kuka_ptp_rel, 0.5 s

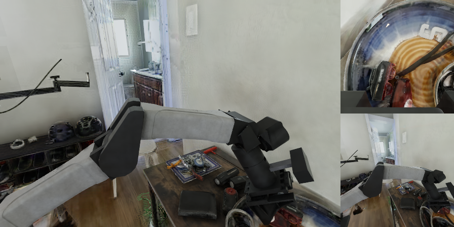R joints -11 155 141 -52 22 38, 562 -152 35, 31 -44 -84, -81 -59 1, 35. Camera 218 -370 438, 40 86 -33, 90 -44 -6

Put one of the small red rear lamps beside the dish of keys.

PTP_REL {A1 3.23, A2 -19.55, A3 -22.69, A4 6.48, A5 -2.64, A6 -6.72}
GRIP(0.0)
